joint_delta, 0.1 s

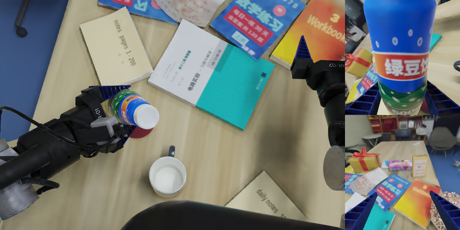R joints -11 -9 -4 -116 -18 44 -96, 540 -220 237, 96 15 -26, 14 -99 -3, 103. L joints 3 61 -30 -121 18 7 104, 377 143 160, 69 -62 -36, -70 -45 -56, 68. Camera 130 19 883, 31 5 -95, 17 -99 0

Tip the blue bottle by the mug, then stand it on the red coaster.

L419547419571586417429459
